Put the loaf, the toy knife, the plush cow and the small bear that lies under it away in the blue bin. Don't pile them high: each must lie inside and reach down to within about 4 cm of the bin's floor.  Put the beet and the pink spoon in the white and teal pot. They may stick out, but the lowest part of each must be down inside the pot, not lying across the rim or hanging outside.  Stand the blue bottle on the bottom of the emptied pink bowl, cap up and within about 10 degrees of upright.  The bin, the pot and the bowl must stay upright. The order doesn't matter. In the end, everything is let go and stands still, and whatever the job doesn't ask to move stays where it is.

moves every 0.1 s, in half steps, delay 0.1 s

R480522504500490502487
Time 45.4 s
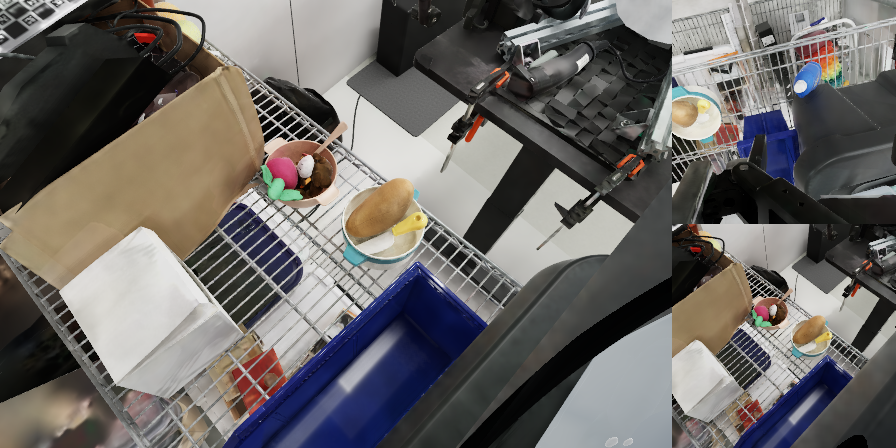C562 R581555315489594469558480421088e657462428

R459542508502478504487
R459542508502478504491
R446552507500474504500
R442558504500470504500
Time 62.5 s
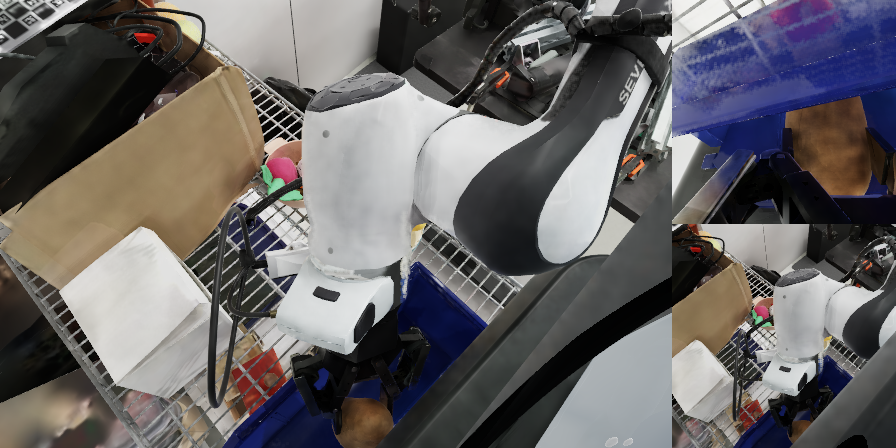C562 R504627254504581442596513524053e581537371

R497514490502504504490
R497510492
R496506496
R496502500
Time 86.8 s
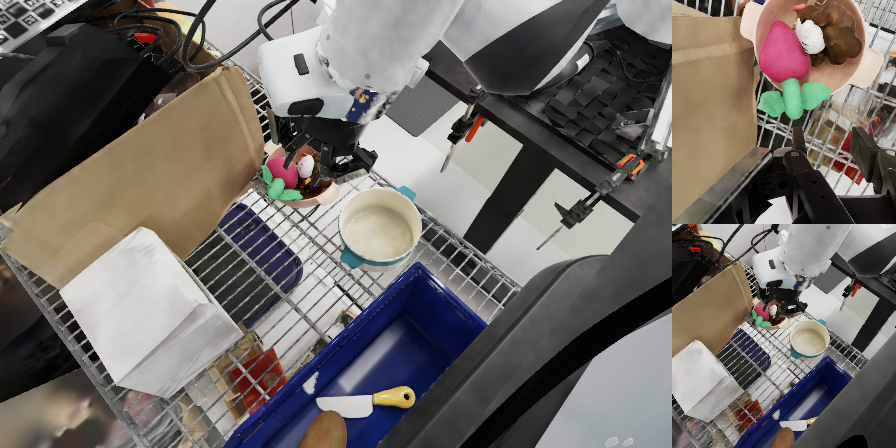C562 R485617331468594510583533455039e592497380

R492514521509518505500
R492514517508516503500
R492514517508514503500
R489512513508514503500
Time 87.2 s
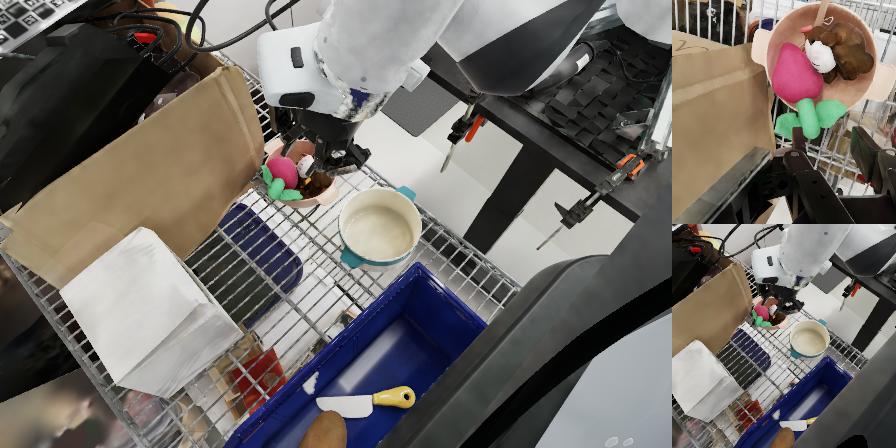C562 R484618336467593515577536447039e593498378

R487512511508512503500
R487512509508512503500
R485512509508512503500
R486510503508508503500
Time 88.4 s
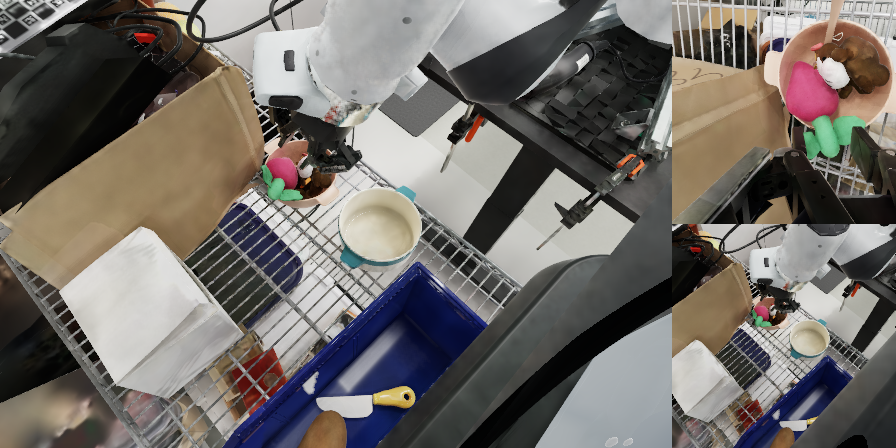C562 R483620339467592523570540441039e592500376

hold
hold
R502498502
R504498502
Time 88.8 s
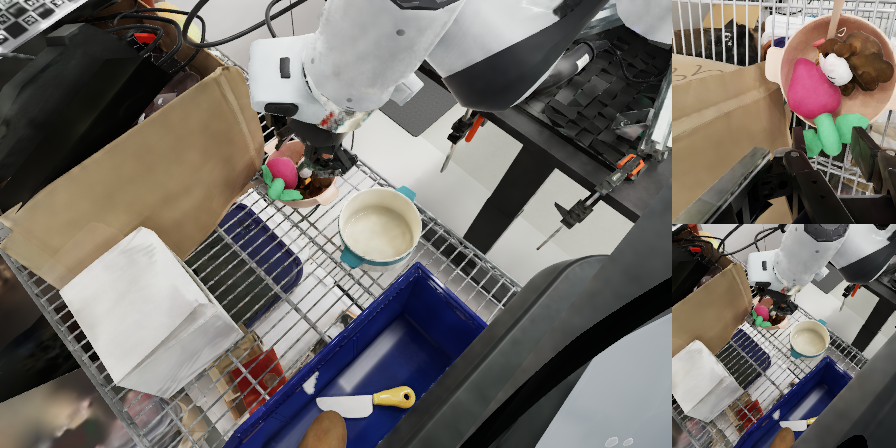C562 R482620339467591524570541441039e592502375

R504498500
R504498500
R504498502
R504498500
R504498500
R504498502
R512514525494494505531
R521528548491490509531
R506554546485484513527
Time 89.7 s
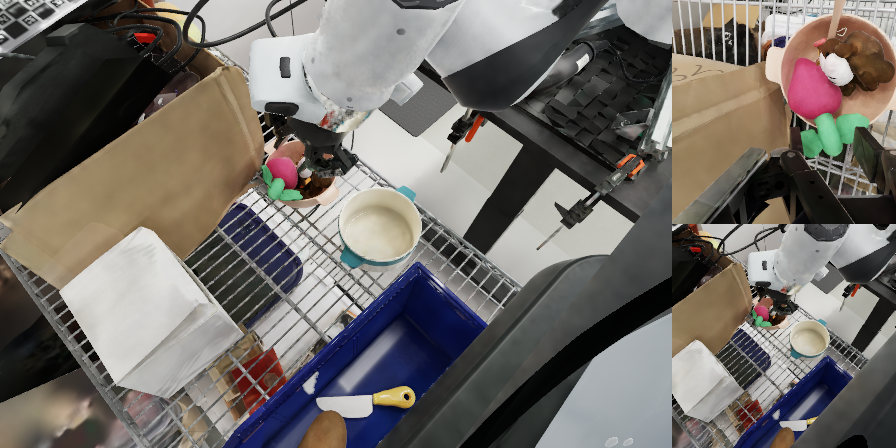C562 R481621340466591523570541442047e592502375

R497570534483480516518
R488572517483480514508
R478568504487484511500
R476560498491488509500
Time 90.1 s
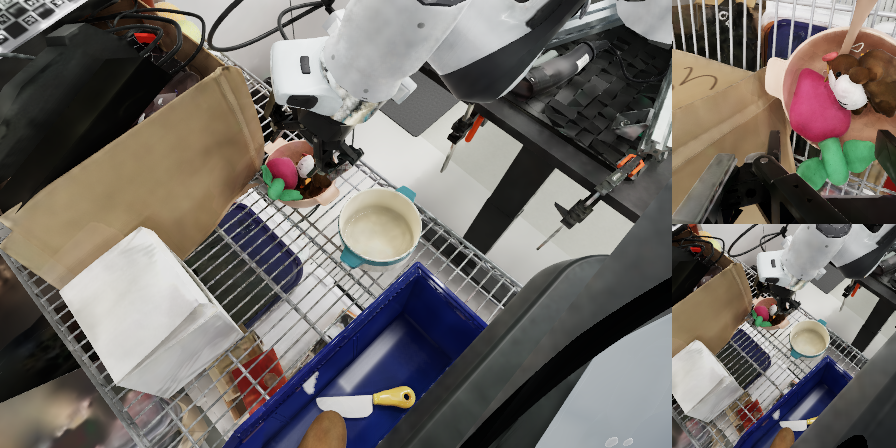C562 R481630345459590514572541444070e590503376

R474550497493490507500
R471540493495492507500
R471526493495492507500
R473524493497494506500
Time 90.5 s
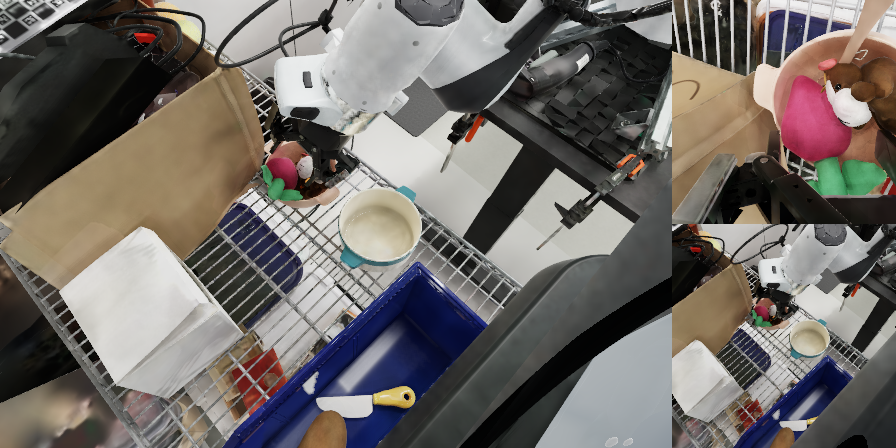C562 R479637345457590510573541445070e587507376

R473522495496494504500
R475522494498494504500
R473524495496494504500
R475526494496494504500
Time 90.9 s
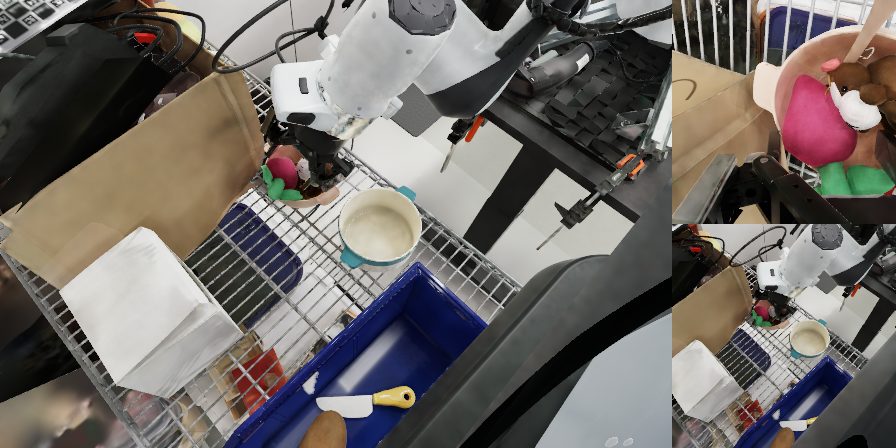C562 R478639345456589510572542445070e586510376

R475526494496494504500
R479522494496494502500
R481516494496494502500
R485510491496494502500
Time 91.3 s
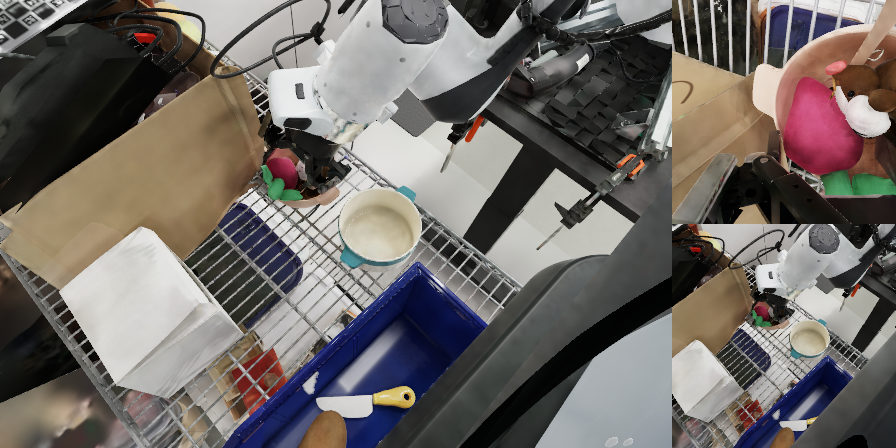C562 R476642346456589510572542445070e585512375

R487508491496494502500
R489508491496494502500
R489508491496494502500
R491508493
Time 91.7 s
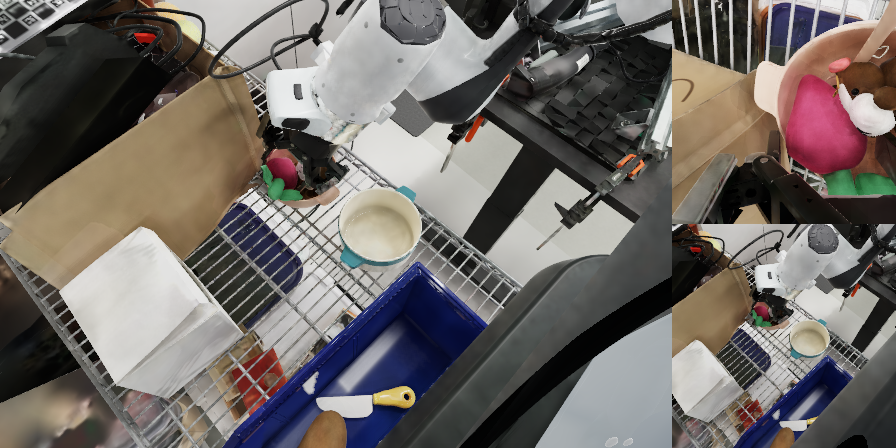C562 R475642345455589509572542445070e585513376

R494508497
R496504498
hold
hold
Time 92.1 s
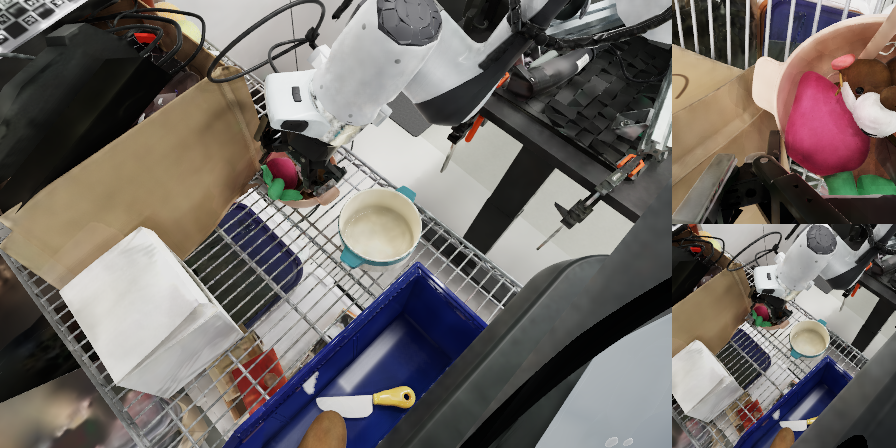C562 R474643345455589507573542446070e584514376

hold
hold
hold
hold
R502498502502502500460
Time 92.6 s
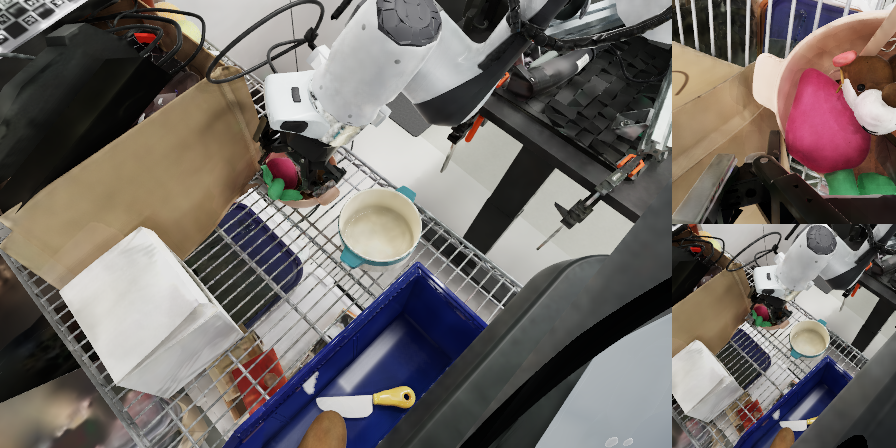C562 R474643344454589507573542446070e583514376

R502498502502502500460
R502498502502502500460
R502498502502502500460
R502500502502502500460
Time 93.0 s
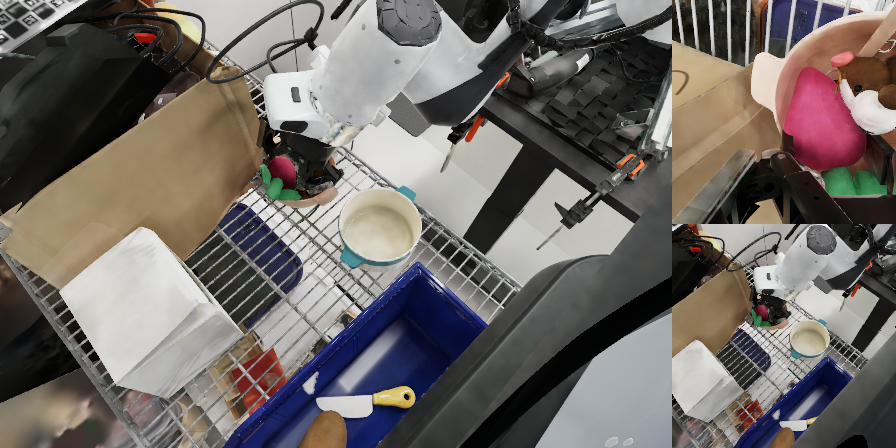C562 R474643344454589507573542446053e583514376

R502500502502502500460
R502500502502502500460
hold
hold
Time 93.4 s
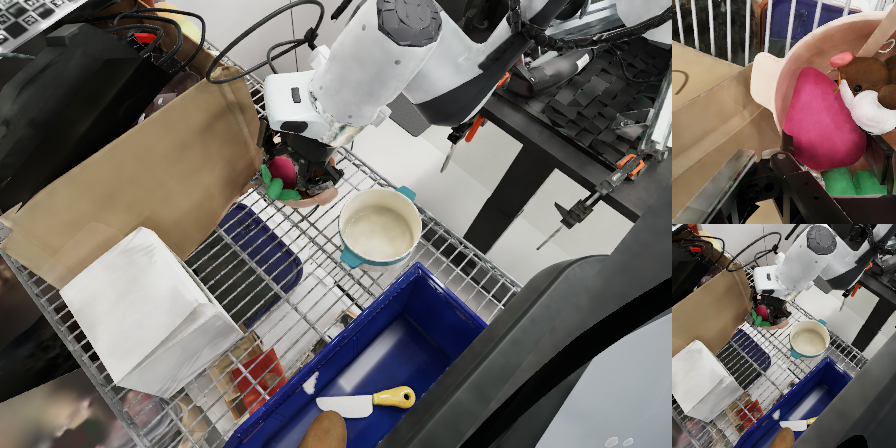C562 R474643344454589507573542447053e584514376

hold
hold
R496476498
R491450493
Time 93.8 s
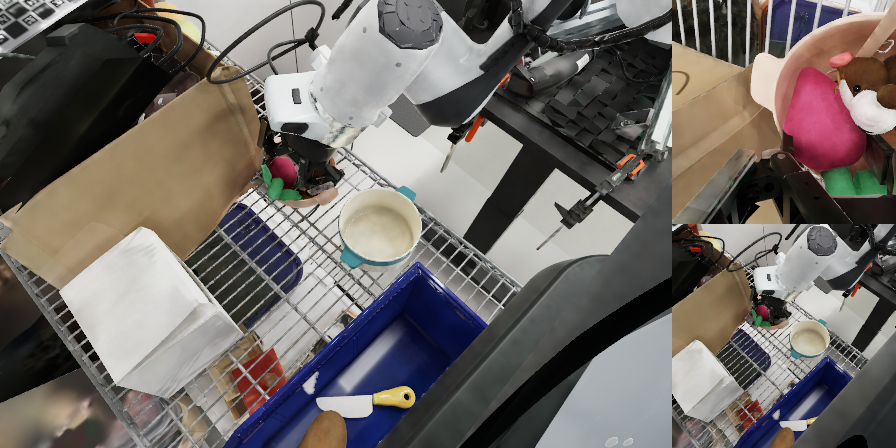C562 R474643344454589508573542446053e584514376

R491418491
R493390491
R499410494
R508442499
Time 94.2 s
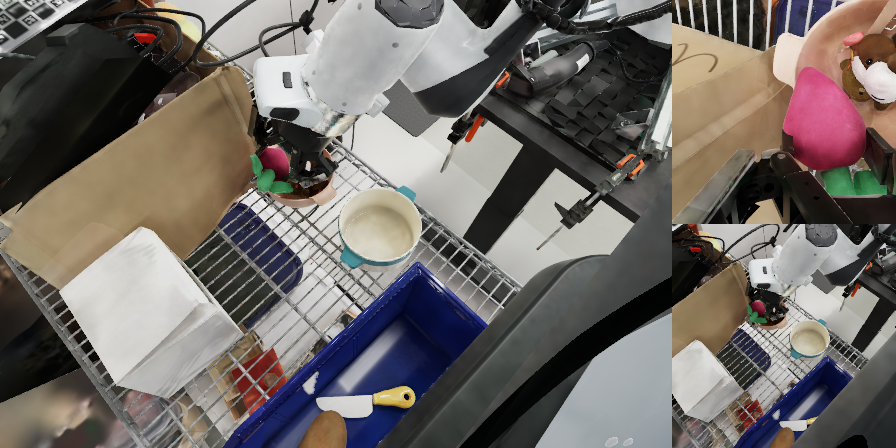C562 R471633343453588509571544445053e585510376

R516476502497496494490
R522498504497494494490
R518504502497496494490
R508500501
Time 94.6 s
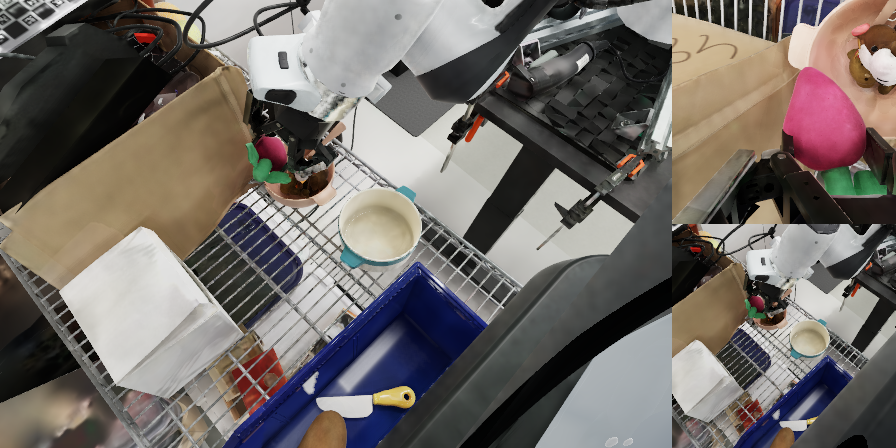C562 R472628343454588509572543446053e587506378

R500494500
R496492498
R494494499
R496498496
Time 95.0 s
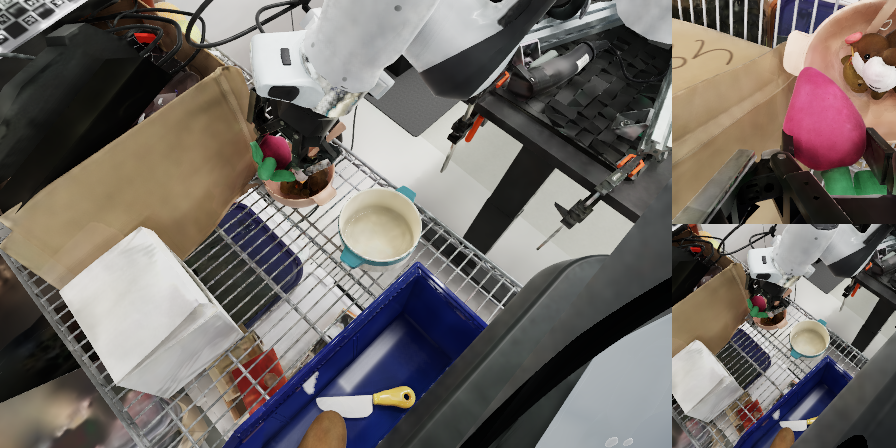C562 R473628344455589508573542446053e587505379

R498502496
R498504498
R498504498
hold
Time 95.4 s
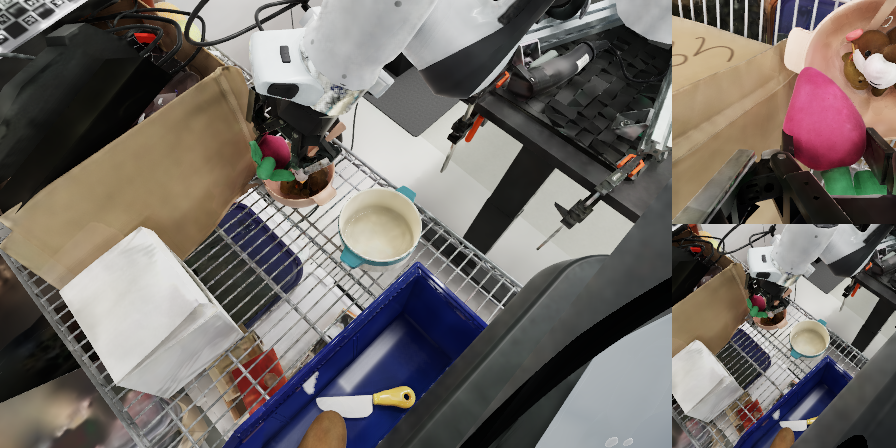C562 R473628343455589508573541446053e587504379

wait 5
R519490484494500501490
R541478470486498501490
R566476457482498500490
R588474451482500498490
R598474450482502496490
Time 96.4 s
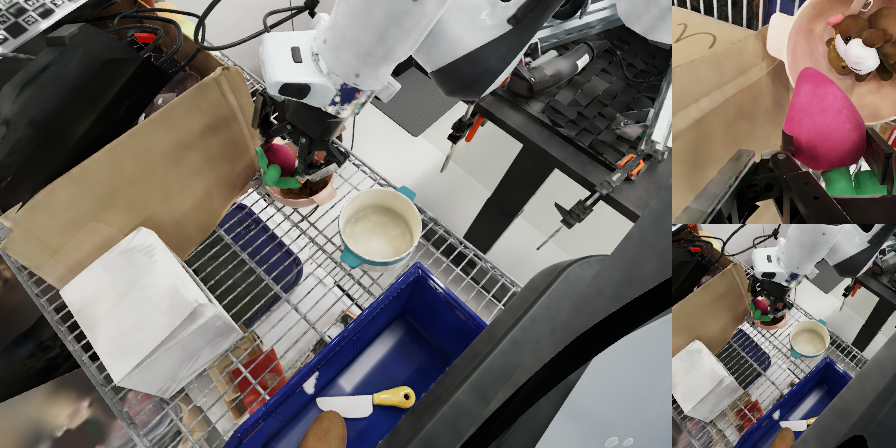C562 R476627338454589501574539445053e588503379

R604478450482504496490
R604484454482504496490
R604488456482504496490
R603496460484502498490
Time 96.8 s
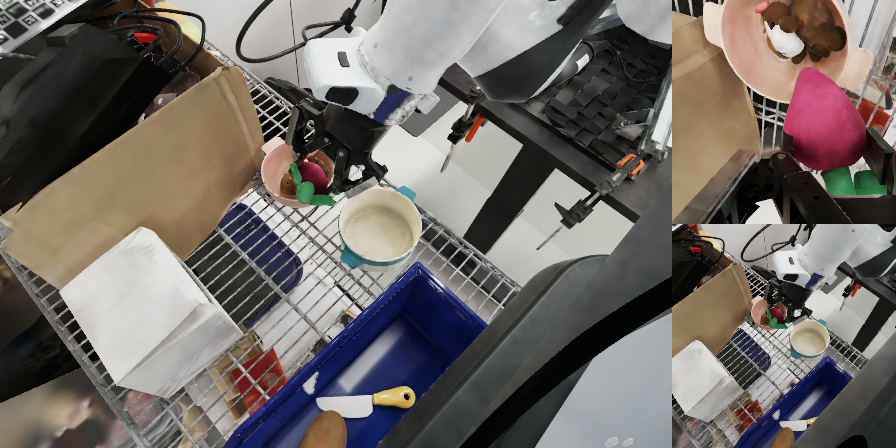C562 R491626328455589490575532442053e593498377

R601502460484502498490
R599504462484504498490
R580524474486504497490
R561536484488504497490
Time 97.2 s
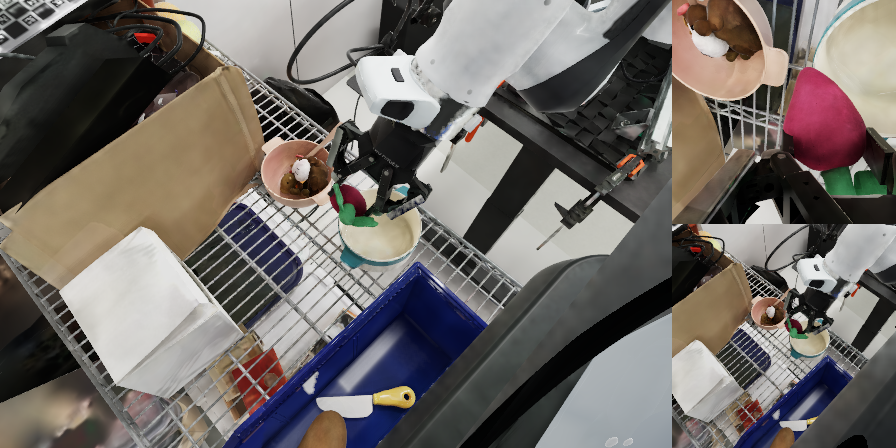C562 R503628321456588483576526440053e597496375

R542542494490504499490
R522536498492504499490
R512538499494504499490
R506536497
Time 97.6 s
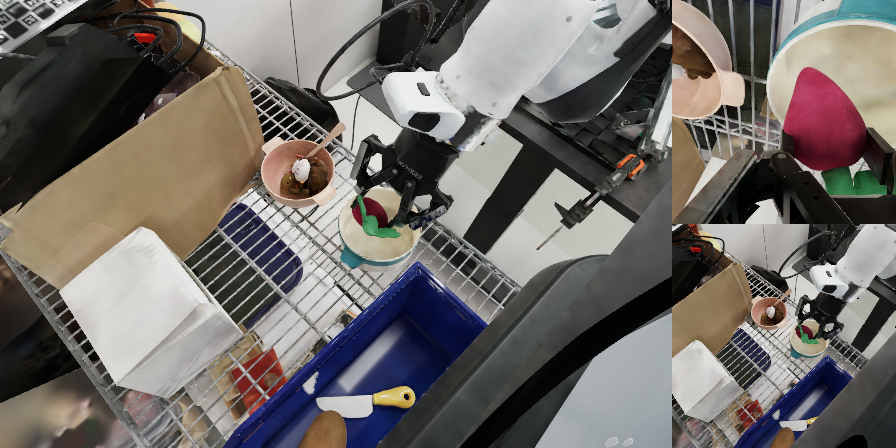C562 R509633320457587479576523439053e597498373

R502532496
R499526494
R497524492
R493522491
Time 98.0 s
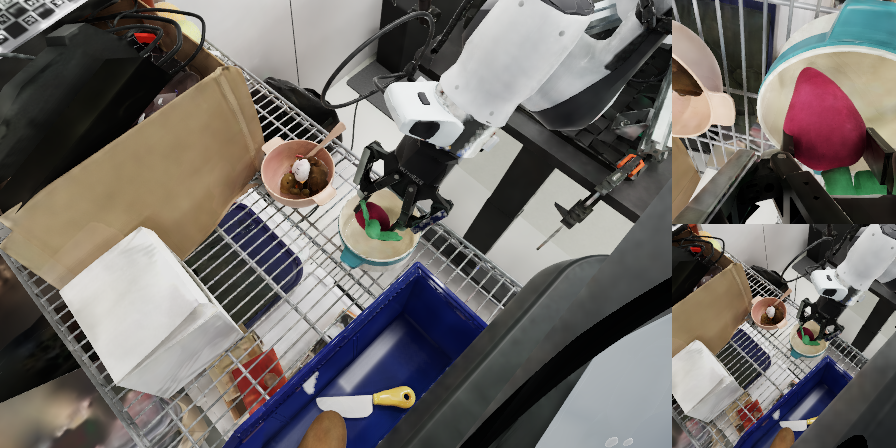C562 R511638321457588478576522439053e596501371

R493522489
R491522487
R491524487
R491518487
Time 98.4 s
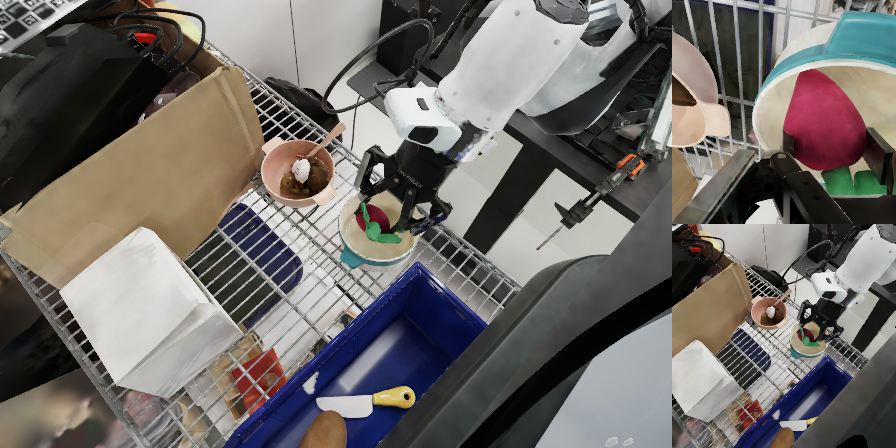C562 R511640321457588478576522438053e596502371

R491512487
R491508487
R493504487
R493504491
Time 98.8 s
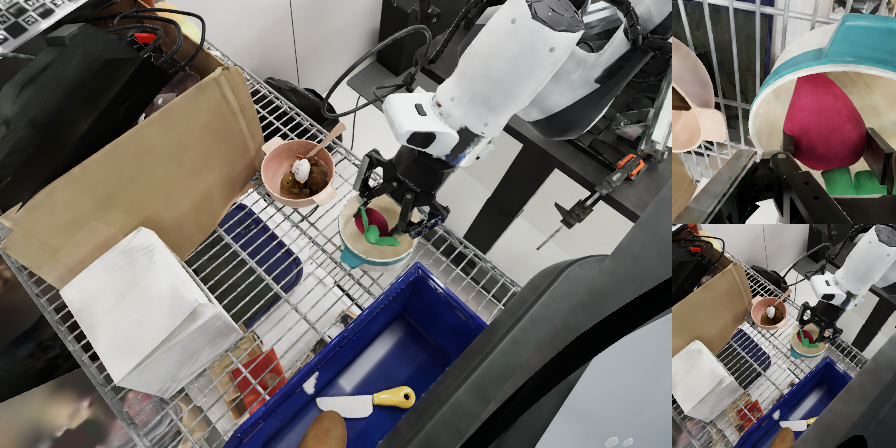C562 R510642321457587478576522438053e595504370

R497504494
R498504498
hold
hold
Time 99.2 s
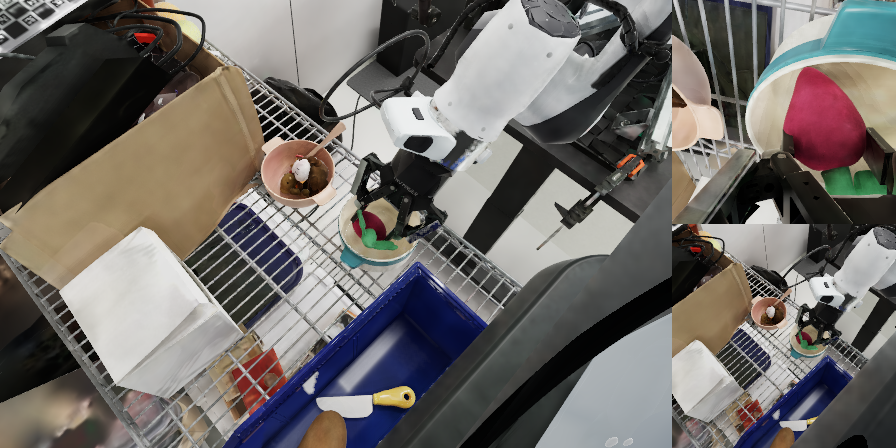C562 R509642319457587478575521438053e595505369

hold
hold
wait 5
R502498502500500500522
R502498502500500500522
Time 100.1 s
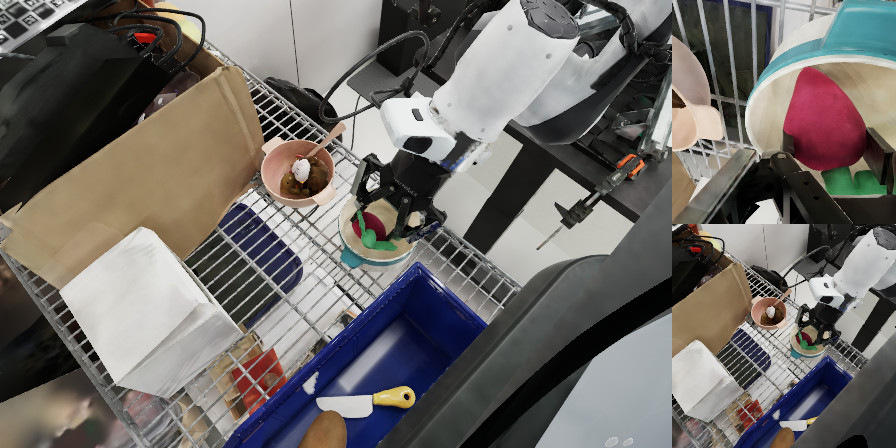C562 R509642319457587478575521437053e595505369

R502498502500500500522
R502498502500500500514
hold
hold
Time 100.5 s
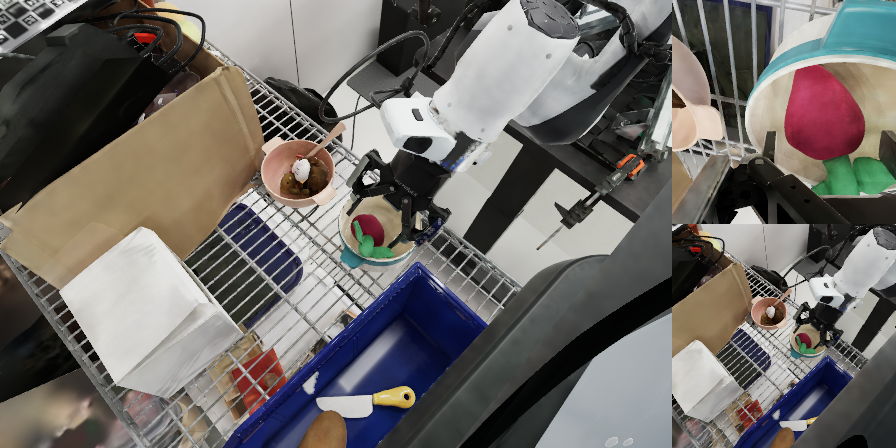C562 R509642319457587478575521437075e595505369

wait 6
R505478512501506494500
R510456523503512488500
R507450550506518479500
R501448574505522473500
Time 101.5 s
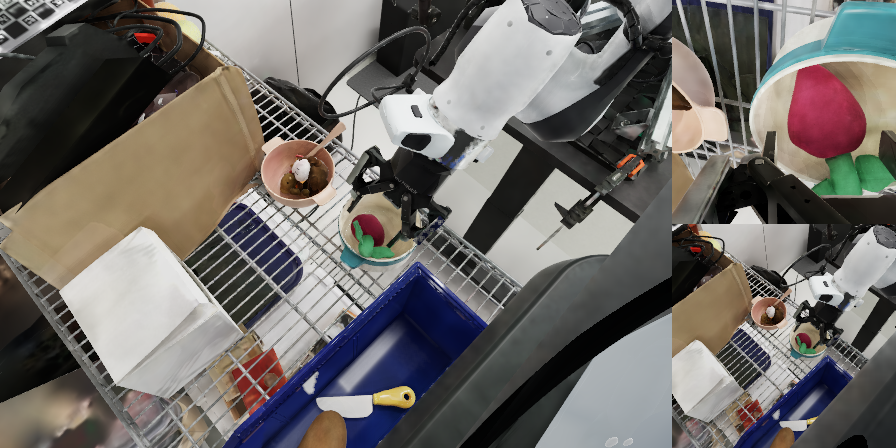C562 R510640321459589481573520435075e595501373

R499458574504518476500
R492468585503520474500
R490478589505522471500
R496486565504516478500
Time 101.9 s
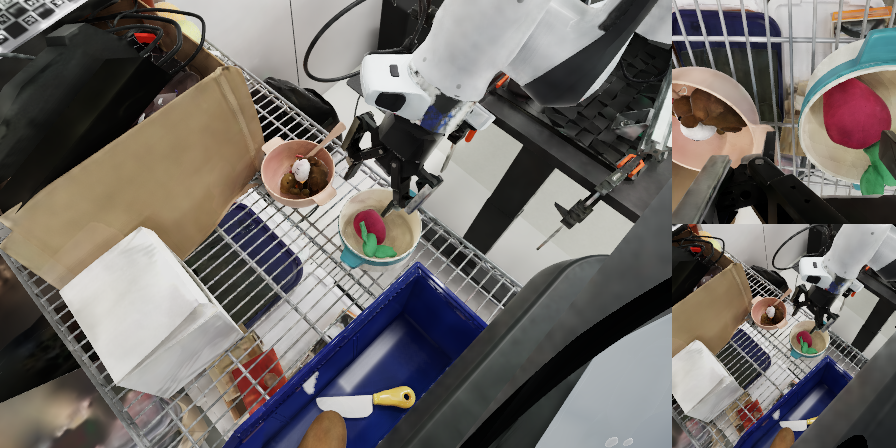C562 R508635332467594487567513427075e593494381

R490480563504516476500
R484476564505518473500
R482478548504514478500
R469470551502514478500
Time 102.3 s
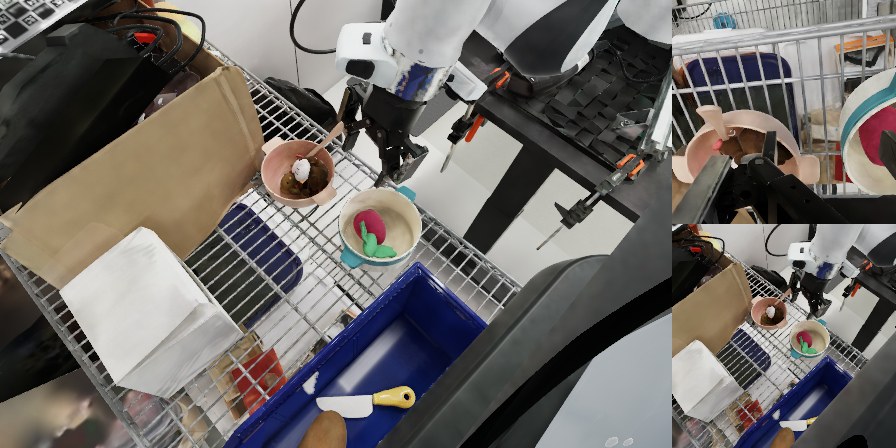C562 R507633343478597494560508420075e591491389

R465468552502514478500
R463470552502514478500
R469476535500510484500
R472480525499508486500
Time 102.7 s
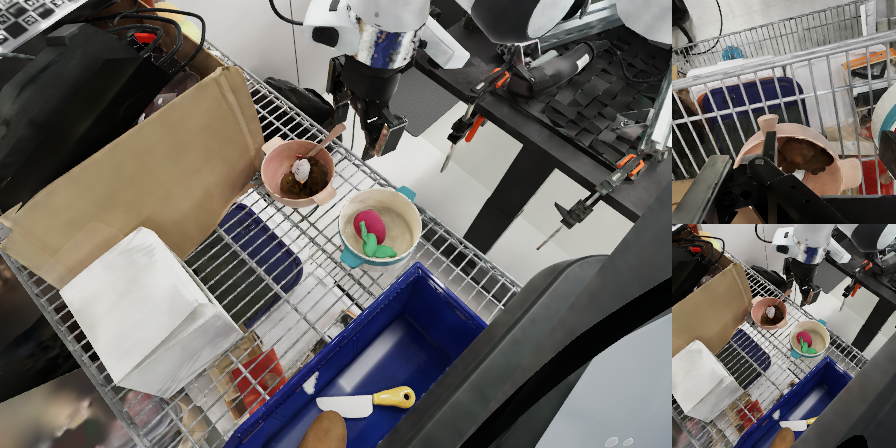C562 R503628354489599498552504415075e590489395

R478484518499506486500
R478484518499506488500
R475484516499504490500
R475486514499504490500
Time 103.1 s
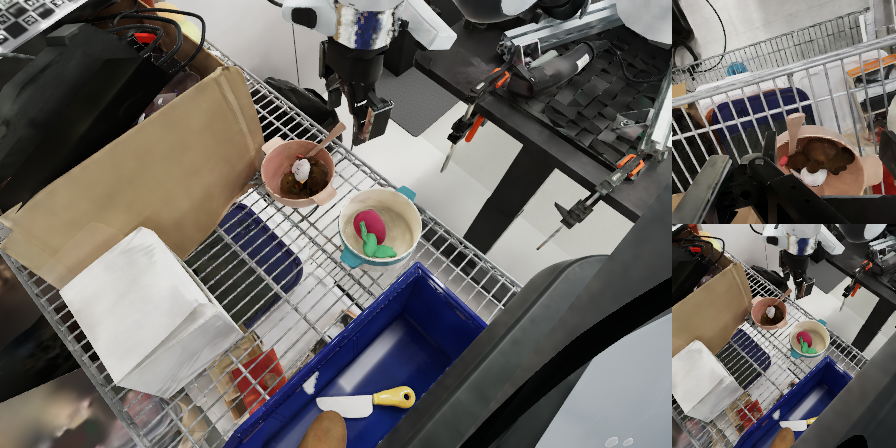C562 R501626357494600500548503413075e589489397

R479488512499502490500
R479490510497502492500
R479492510497502492500
R479494510497502492500
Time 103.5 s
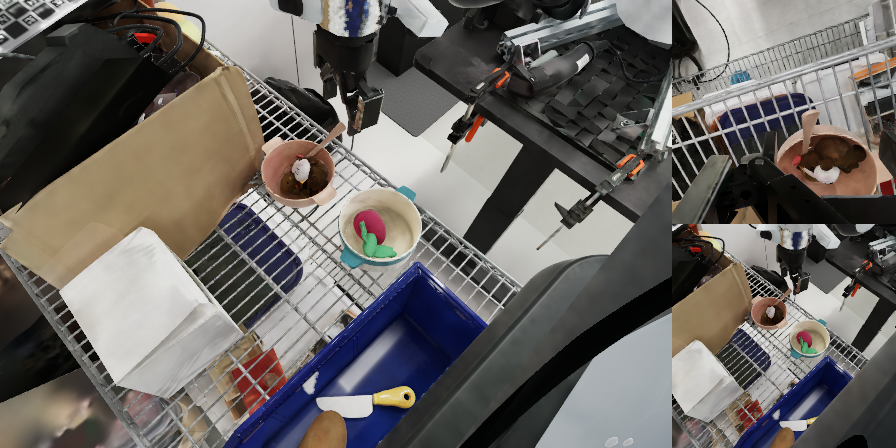C562 R500624360497600501546502411075e589489398

R481496508497500494500
R482498502
R486502497
R487504495
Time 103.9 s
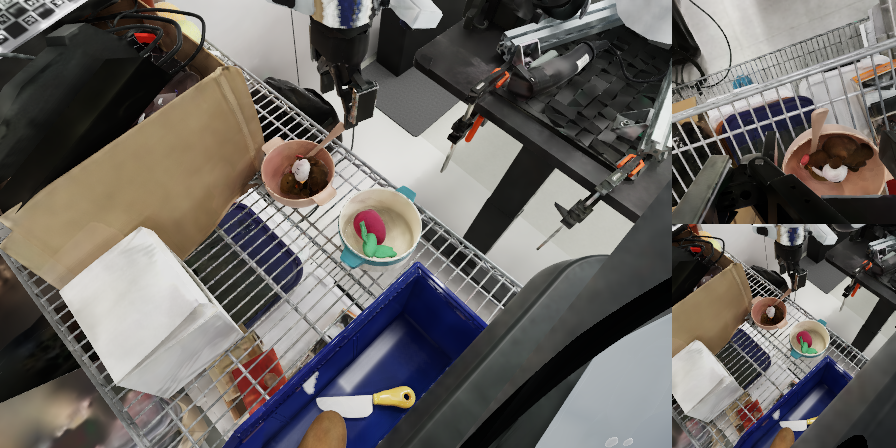C562 R499623361499600502545502411075e588489399

R487504495
R487504495
R488506497
R492506499
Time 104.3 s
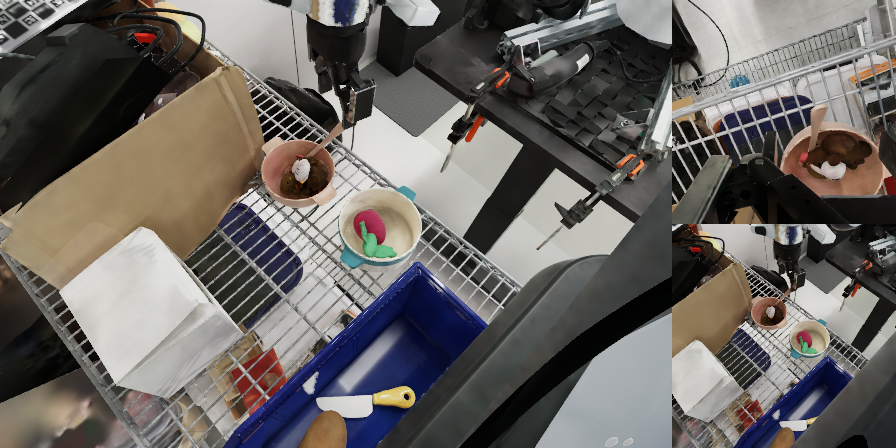C562 R498622361500600501545501411075e588489399

R496506498
hold
hold
hold
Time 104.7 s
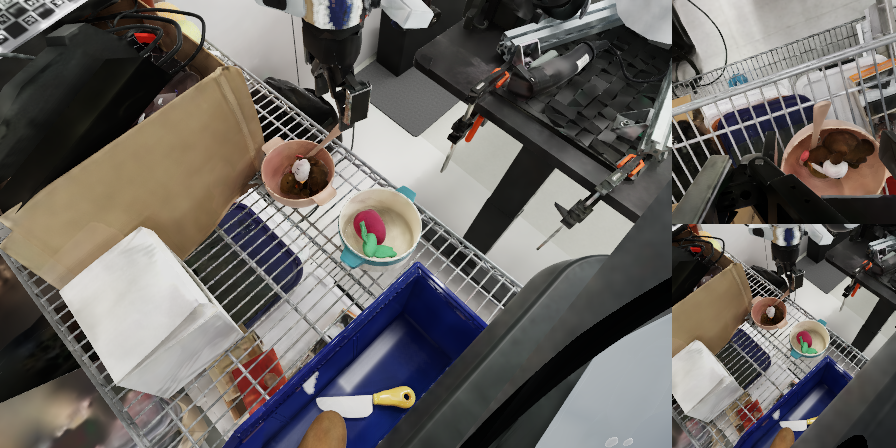C562 R497623361500600500546500411075e587490399

R502496500
R502496502
R502496502
R502498502
R502498502
R502498502
R502498502
R504518502500502500460
R504536502500502500460
R504542502500504500460
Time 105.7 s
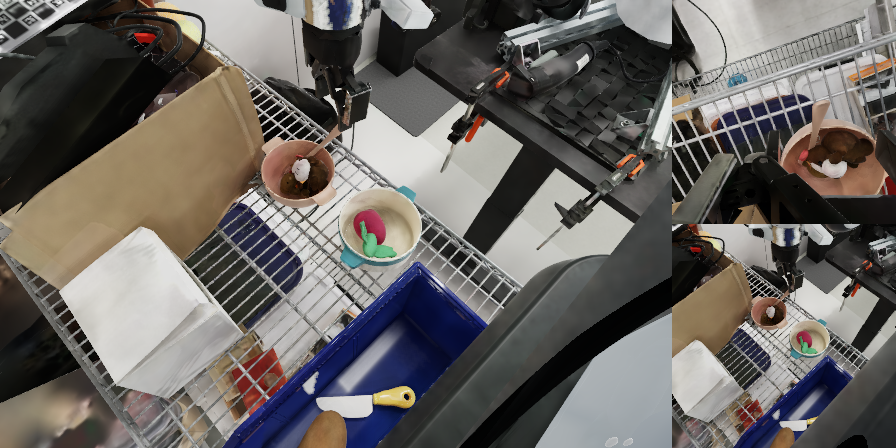C562 R497624361500600500546500411065e586491399

R502550502500502500470
R496548498500502502480
R492544499498502504491
R490536497
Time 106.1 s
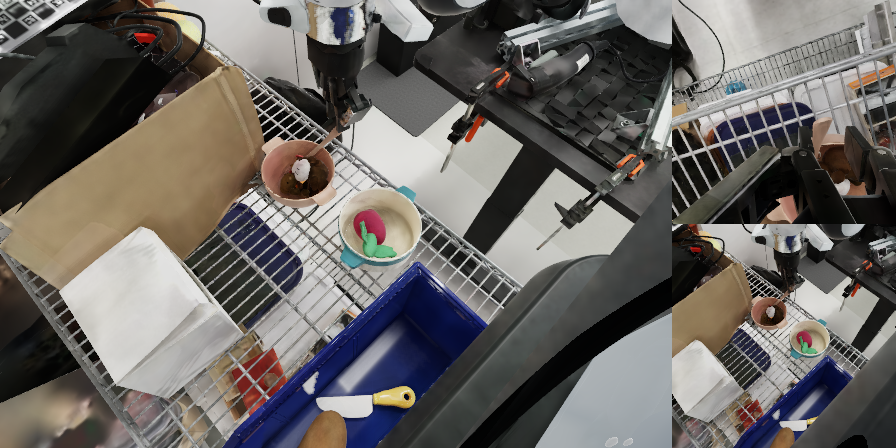C562 R499629361502600500546499411030e585493399

R488530497
R488528497
R488528497
R488530497
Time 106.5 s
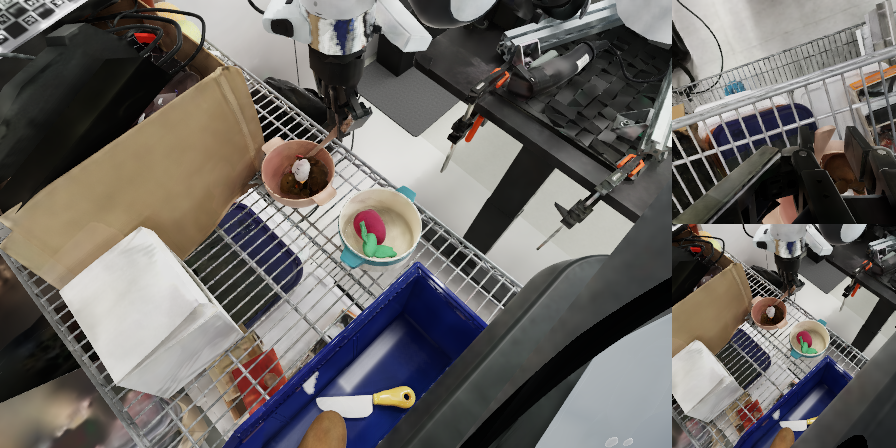C562 R499632361502600500546499411030e584495398

R488528497
R486524497
R486518497
R484514498
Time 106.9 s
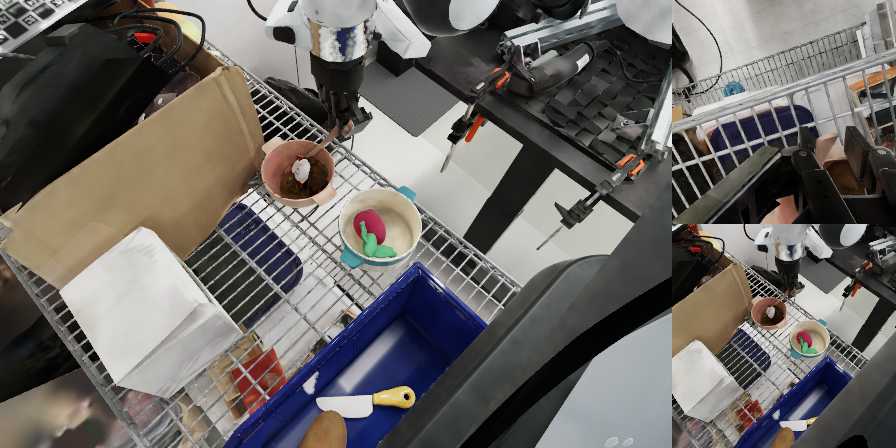C562 R499635361502600500545499411030e583496398

R486510497
R486510497
R486510497
R488510499
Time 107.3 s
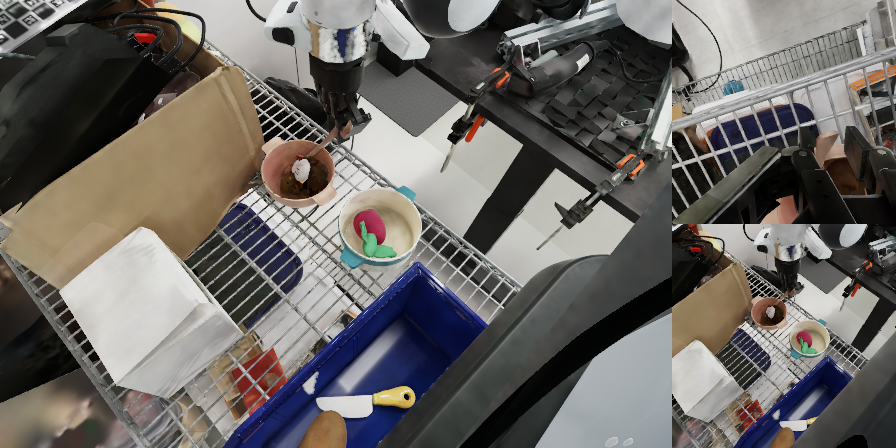C562 R499635361502600500545499411030e583496398

R492508501
R496506500
hold
hold
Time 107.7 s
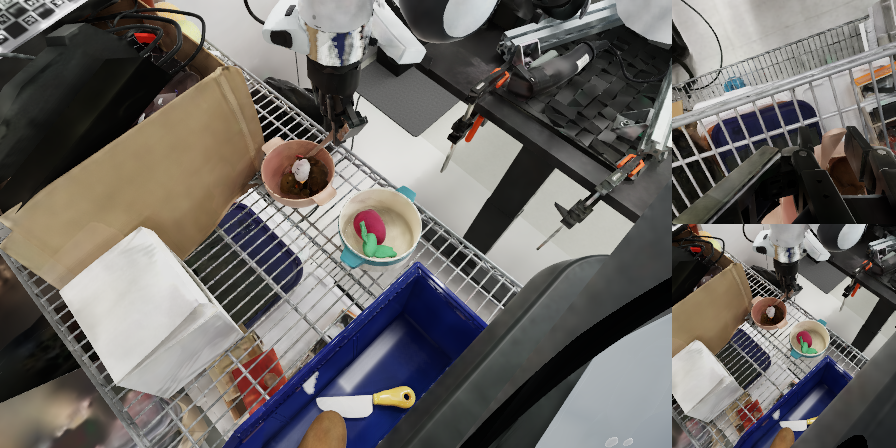C562 R497637361500600499545499411030e582497398

hold
hold
hold
hold
hold
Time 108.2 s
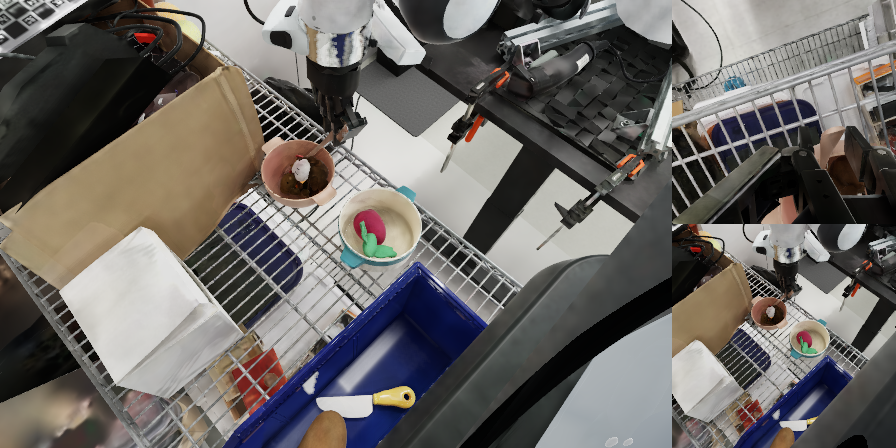C562 R497637361500600499545499411030e582497397

hold
R502498502502500500470
R502498502502500500470
R502498502502500500474
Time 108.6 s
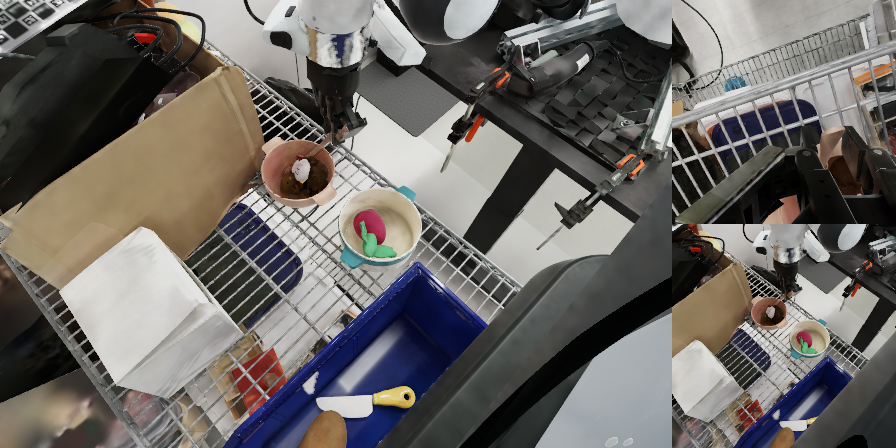C562 R497637361500600500545500411020e582497397

R502498502500500500485
R502498502500500500486
R502498502500500500486
R502498502500500500486
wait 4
R495480507
R487462511
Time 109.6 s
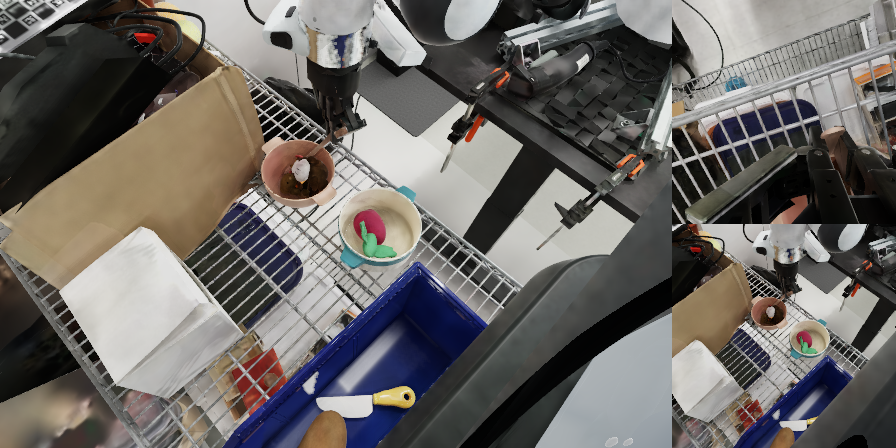C562 R497637361500600500544500410013e582497397

R483440516
R484426518
R489408515
R495394509
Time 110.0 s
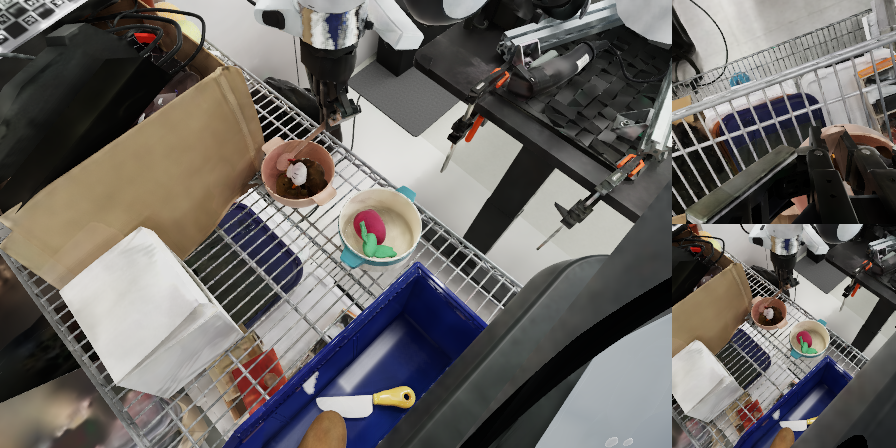C562 R495629362499600500543500410013e584494398

R500420504
R506450501
R508482501500496496490
R510502503499496494490
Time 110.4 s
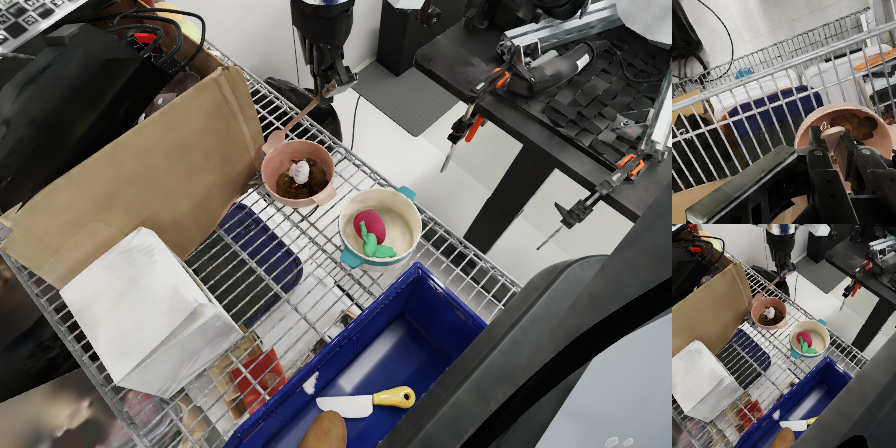C562 R493617363498600500543501410013e588489400

R510508503499496494490
R508508501
R504506500
R502506498
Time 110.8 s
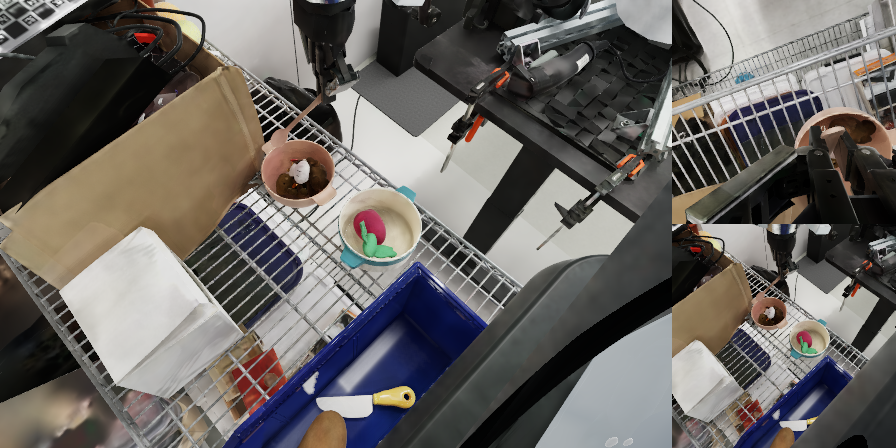C562 R494617363500600501544501410013e588488400

R500504498
R500502496
R500500496
R498500496
